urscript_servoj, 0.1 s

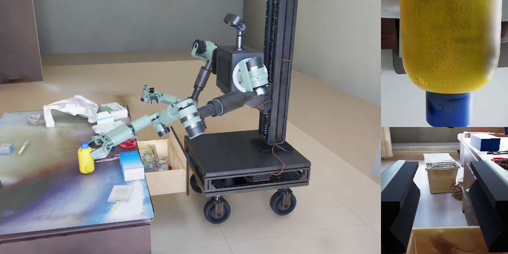R joints 109 -86 -53 -83 98 111 -74, 473 -221 614, 0 100 0, 100 0 -1, 30. L joints 14 52 14 -97 -6 86 59, 832 412 601, 90 33 -29, -35 94 1, 74. Torso joints 186. Base. Head 0 52. Camera 734 1929 1241, -20 -92 -34, -98 22 0
servoj([1.9014, -1.4927, -0.9242, -1.4405, 1.7109, 1.9326, -1.2903]) # right
rq_move(153) # right
servoj([0.2408, 0.9037, 0.2453, -1.6974, -0.1075, 1.5073, 1.0280]) # left
rq_move(6) # left
set_torso([0.186])
set_base([0.000, 0.000, 0.0000])
set_head([0.0003, 0.9077])

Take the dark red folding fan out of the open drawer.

rq_move(147) # right
rq_move(1) # left
set_base([0.000, 0.000, -0.0004])
set_head([-0.0001, 0.9066])
